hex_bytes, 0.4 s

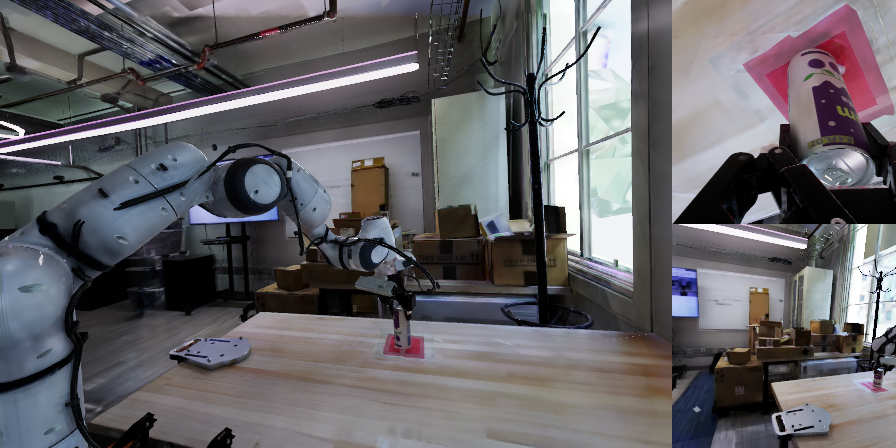R 191 350 907, 24 95 21, -68 1 74, 54. Camera 470, 0 4 100, 100 6 0

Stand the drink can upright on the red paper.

80F8008A0800800800D93
